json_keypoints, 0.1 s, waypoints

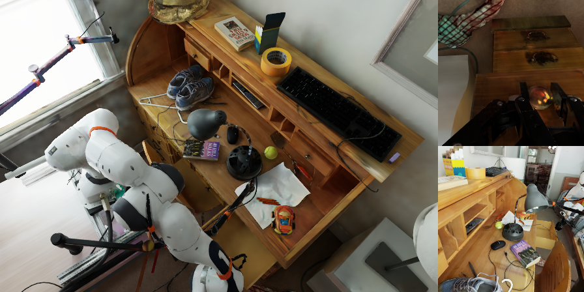R 183 -605 65, 44 8 -90, -7 100 5, 31. Camera 85 -674 1446, 28 42 -86, 83 -56 0
{"arm": {"points": [130.8, -614.2, 172.9, 185.0, -630.2, 64.0, 181.3, -579.0, 66.8]}}

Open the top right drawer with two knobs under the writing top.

{"arm": {"points": [132.6, -614.0, 177.1, 184.3, -646.1, 65.8, 176.4, -564.2, 69.0]}}
